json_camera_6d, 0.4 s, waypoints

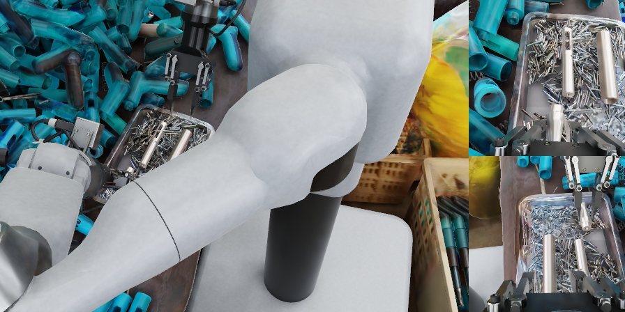R -102 -85 1123, -20 93 31, -94 -27 19, 37. L -210 41 1121, 18 4 98, 95 27 -18, 21. Camera 992, 0 -57 -82
{"right": {"position": [-0.102, -0.085, 1.123], "rotation": [-0.257, 0.256, -0.932, -0.945, -0.270, 0.187], "gripper": 0.037}, "left": {"position": [-0.210, 0.041, 1.121], "rotation": [0.271, -0.963, -0.012, 0.946, 0.268, -0.183], "gripper": 0.021}}

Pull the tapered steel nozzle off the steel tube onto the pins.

{"right": {"position": [-0.100, -0.089, 1.121], "rotation": [-0.257, 0.259, -0.931, -0.945, -0.270, 0.185], "gripper": 0.038}, "left": {"position": [-0.212, 0.041, 1.126], "rotation": [0.271, -0.963, -0.012, 0.946, 0.268, -0.183], "gripper": 0.038}}
